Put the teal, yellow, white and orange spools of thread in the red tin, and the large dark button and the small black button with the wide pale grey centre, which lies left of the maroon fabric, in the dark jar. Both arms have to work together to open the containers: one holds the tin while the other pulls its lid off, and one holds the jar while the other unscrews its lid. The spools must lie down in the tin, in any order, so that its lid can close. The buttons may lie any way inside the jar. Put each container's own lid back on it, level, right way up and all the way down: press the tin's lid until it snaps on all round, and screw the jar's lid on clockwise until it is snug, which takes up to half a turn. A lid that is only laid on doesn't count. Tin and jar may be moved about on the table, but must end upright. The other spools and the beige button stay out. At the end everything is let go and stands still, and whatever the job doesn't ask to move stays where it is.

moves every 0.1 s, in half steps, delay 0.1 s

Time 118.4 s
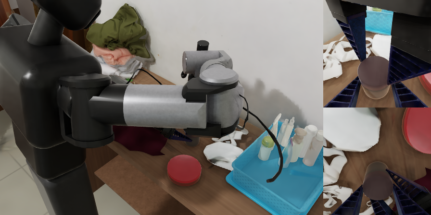C539 R529683440499600500410499457053e530597373 L530689440589534471470500405053e415654500

R500504502502544500490
R502500500500508500490
hold
hold
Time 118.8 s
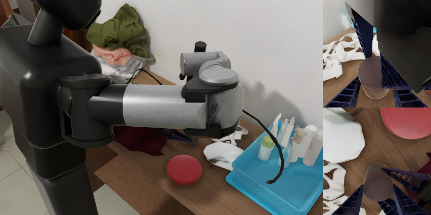C539 R528684440499600500402499482053e530596373 L530689440589534471470500405053e415654500

R500500500
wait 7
R500500500500500500514 L500500500500500500526
R500500500500500500511 L500500500500500500526
R500500500500498500508 L500500500500500500521
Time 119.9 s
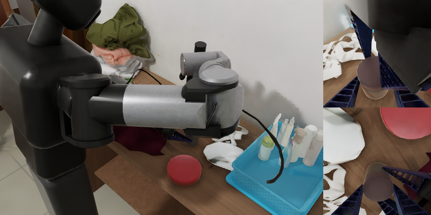C539 R529684440499600500401499483062e530596373 L530689439589534471469499405074e416654500

L501500506
L501500506
L502500504
hold
R501466494 L477480511
R501434490 L452460519
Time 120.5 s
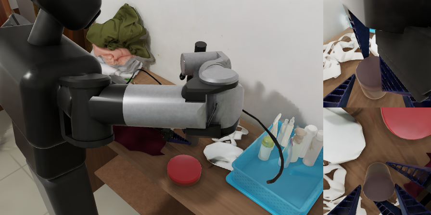C539 R528682439498600499402498482062e529595371 L528687440589534471469500405077e414653502

R513424475 L442450515
R513434455 L442450511
R516438446 L442450515
R514438447 L442450515
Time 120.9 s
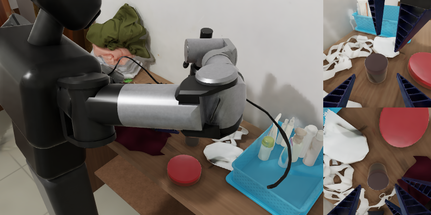C539 R530667431499600500402498482062e527589364 L516677444589534471469500405077e407649509

R509462471 L467468506
R505488495 L490490499
hold
hold
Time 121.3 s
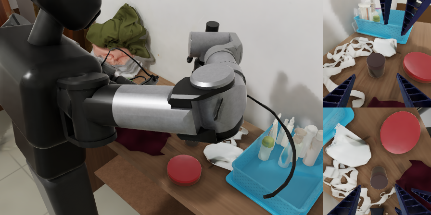C539 R531663427499600500402499482062e525586359 L512673445589534471469500405077e404647513

hold
hold
hold
hold
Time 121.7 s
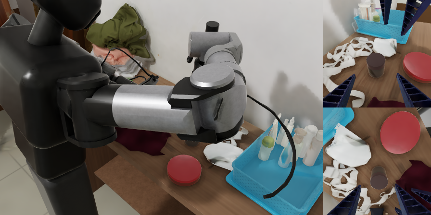C539 R531663427499600500402499482062e525586359 L512673445589534471469500405077e404647513

hold
hold
hold
hold
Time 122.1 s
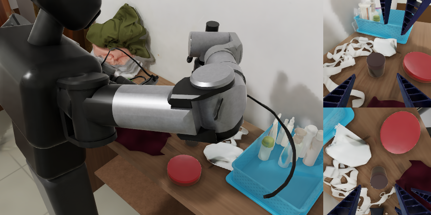C539 R531663427499600500402499482062e525586359 L512673445589534471469499405077e404647512

hold
hold
hold
hold
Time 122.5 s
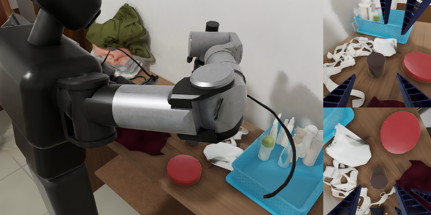C539 R531663427499600500402499482062e525586359 L512673445589534471469499405077e404647512

done
